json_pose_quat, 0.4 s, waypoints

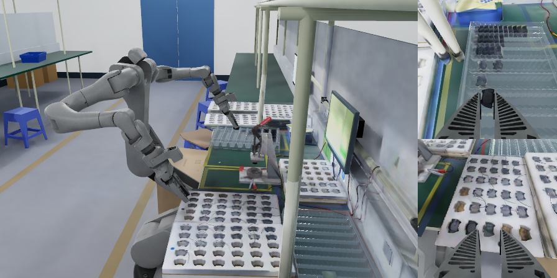R 305 -456 86, 56 6 -83, 11 -99 0, 43. L 472 523 80, 51 -4 -86, -7 -100 0, 27. Camera 539 -1765 818, -10 93 -34, 99 11 0
{"right": {"position": [0.305, -0.456, 0.086], "rotation": [0.014, -0.955, -0.051, -0.292], "gripper": 0.043}, "left": {"position": [0.472, 0.523, 0.080], "rotation": [0.009, 0.964, -0.036, 0.263], "gripper": 0.027}}

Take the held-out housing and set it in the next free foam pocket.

{"right": {"position": [0.303, -0.456, 0.111], "rotation": [0.013, -0.955, -0.051, -0.292], "gripper": 0.044}, "left": {"position": [0.470, 0.519, 0.109], "rotation": [0.012, 0.965, -0.037, 0.260], "gripper": 0.023}}
